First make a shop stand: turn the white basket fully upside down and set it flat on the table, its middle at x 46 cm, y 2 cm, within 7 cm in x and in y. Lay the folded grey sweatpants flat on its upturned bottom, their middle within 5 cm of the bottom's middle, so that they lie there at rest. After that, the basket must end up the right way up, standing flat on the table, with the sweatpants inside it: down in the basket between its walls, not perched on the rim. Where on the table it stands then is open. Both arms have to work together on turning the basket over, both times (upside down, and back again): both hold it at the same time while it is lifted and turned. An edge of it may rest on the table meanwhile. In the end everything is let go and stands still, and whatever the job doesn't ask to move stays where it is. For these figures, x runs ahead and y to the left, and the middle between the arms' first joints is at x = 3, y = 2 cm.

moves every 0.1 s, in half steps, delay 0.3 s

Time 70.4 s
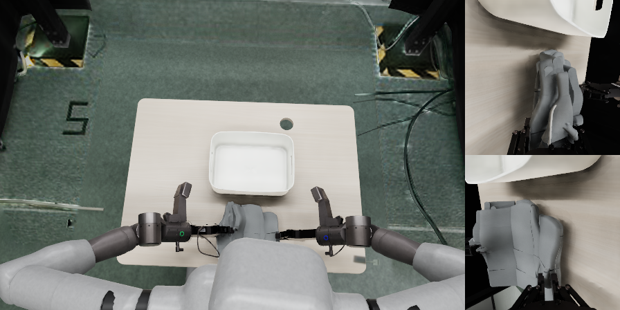C570 R537813289423564504564577497010e637716250 L499807292580560508559420506047e390719252

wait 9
R502468499 L502468499
R500438497 L500436497
R498408501 L501408502
R498394501 L501394504
R500408524502500496491 L502408528503502505490
R500428544503502493491 L503430549504502509490
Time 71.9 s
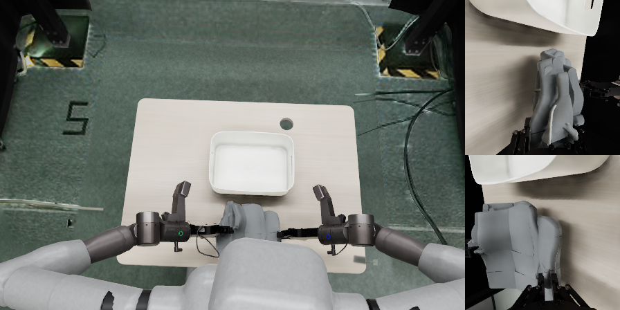C570 R538803288424565503565576496010e639711248 L499797291580560507560420507047e388714251

R499456564503502493491 L504458571504502509490
R500480569503502493491 L504480578505504511490
R499492574503502493491 L505492583504502512490
R498496546 L507492554502500506490e516532523
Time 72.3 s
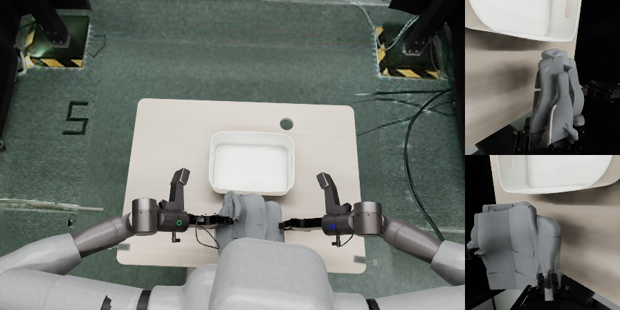C570 R538788296426568504567574495010e640706247 L499783298576564506564424506047e387710252

R499496547501502494491e488522518 L505494555503502505490e519534523
R500500556500502493491e482528527 L502500565501502509490
R497496568501502494491 L503496581502500513490
R499500547 L504494558503500508490
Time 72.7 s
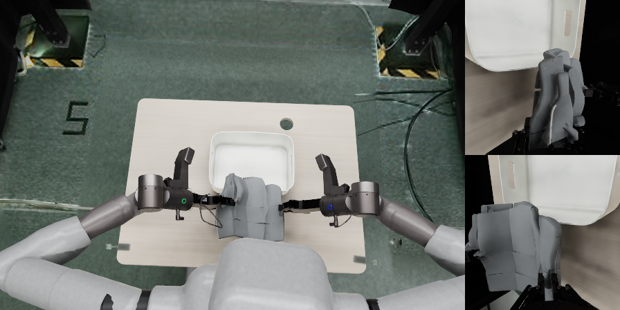C570 R538787307430571505571570495010e638709253 L499783310572570505570428503047e391716259

R497496551501502494491 L506492560503500508490
R500500559499502491491 L502498569501502512490
R496496571501502492491 L506494581503502510490e545526554
R497496548 L504496558502500506490e533522533
